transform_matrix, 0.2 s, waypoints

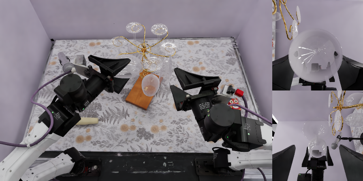R 180 -89 415, 97 23 0, 0 0 -100, 89. L 230 72 414, 80 -61 0, 0 1 100, 75. Camera -169 26 934, 52 2 -86, 0 -100 -3
right matrix: 0.226 0.002 0.974 0.180 -0.974 0.001 0.226 -0.089 -0.001 -1.000 0.002 0.415; gripper: 0.089
left matrix: 0.605 0.003 0.796 0.230 0.796 0.006 -0.605 0.072 -0.006 1.000 0.001 0.414; gripper: 0.075

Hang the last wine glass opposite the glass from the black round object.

right matrix: 0.230 0.002 0.973 0.180 -0.973 0.017 0.230 -0.091 -0.016 -1.000 0.006 0.416; gripper: 0.090
left matrix: 0.613 -0.007 0.790 0.228 0.790 0.009 -0.613 0.073 -0.003 1.000 0.011 0.417; gripper: 0.061
